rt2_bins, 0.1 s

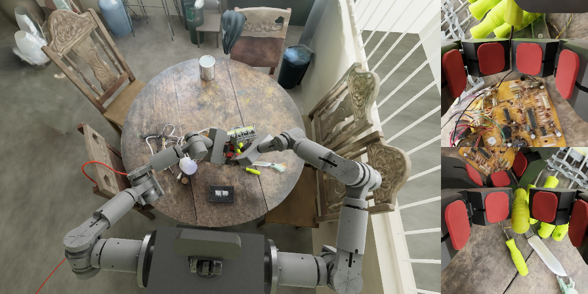R 538 -100 75, 25 29 -92, 76 -65 0, 2. L 573 -79 12, 22 -45 -87, -93 18 -33, 0. Camera 28 -24 1317, 40 2 -91, 8 -100 1

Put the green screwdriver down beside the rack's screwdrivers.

0 128 128 128 128 128 128 255 128 128 128 128 128 128 255
